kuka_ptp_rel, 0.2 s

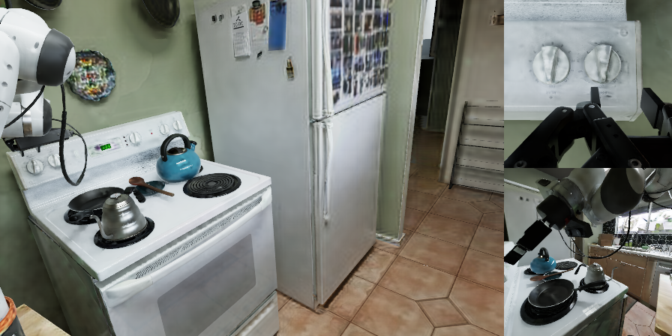R joints 3 33 54 -111 -21 171 -17, 419 639 261, 13 66 -74, -98 19 0, 46. Camera -78 -605 555, 78 51 -37, 52 -85 -8

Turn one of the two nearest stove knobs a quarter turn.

PTP_REL {A1 0.01, A2 -0.07, A3 -0.07, A4 -0.27, A5 1.12, A6 0.56, A7 -0.93}
GRIP(45.7)
